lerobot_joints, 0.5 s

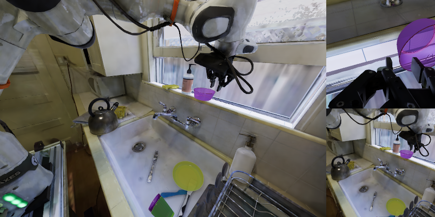R joints 0 40 -35 -67 45 114 -30, 770 -242 359, 38 17 -91, 12 96 24, 36. Camera 239 -460 499, 58 67 -46, 76 -65 1
{"j1.pos": 0.3, "j2.pos": 39.7, "j3.pos": -35.2, "j4.pos": -67.3, "j5.pos": 44.7, "j6.pos": 114.2, "j7.pos": -30.5, "grip.pos": 40}

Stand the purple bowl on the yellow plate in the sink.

{"j1.pos": 1.4, "j2.pos": 40.5, "j3.pos": -35.0, "j4.pos": -68.0, "j5.pos": 44.9, "j6.pos": 115.9, "j7.pos": -30.3, "grip.pos": 41}
